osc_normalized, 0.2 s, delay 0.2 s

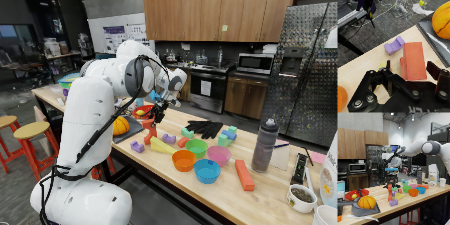R 548 178 135, -45 40 -80, 69 72 -3, 80. Camera -128 -323 611, 78 44 -44, 47 -88 -4

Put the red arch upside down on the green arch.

[0.007, -0.006, -0.020, 0.141, 0.150, 0.011, -0.42]
